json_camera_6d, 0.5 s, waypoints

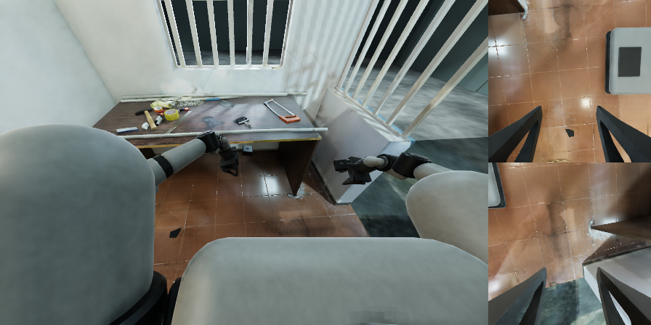R 440 66 680, -19 47 86, 7 -87 49, 56. L -37 31 708, 35 66 67, -2 72 -70, 60. Base. Camera 622, 0 -70 -72
{"right": {"position": [0.440, 0.066, 0.680], "rotation": [-0.980, -0.152, -0.132, 0.069, -0.870, 0.488], "gripper": 0.056}, "left": {"position": [-0.037, 0.031, 0.708], "rotation": [0.937, -0.233, -0.262, -0.016, 0.718, -0.696], "gripper": 0.060}, "base": [0.000, 0.000, 0.000]}

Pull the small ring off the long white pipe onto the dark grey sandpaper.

{"right": {"position": [0.440, 0.066, 0.680], "rotation": [-0.980, -0.153, -0.131, 0.071, -0.871, 0.486], "gripper": 0.055}, "left": {"position": [-0.037, 0.031, 0.708], "rotation": [0.937, -0.233, -0.261, -0.016, 0.717, -0.697], "gripper": 0.060}, "base": [0.022, -0.010, 0.005]}
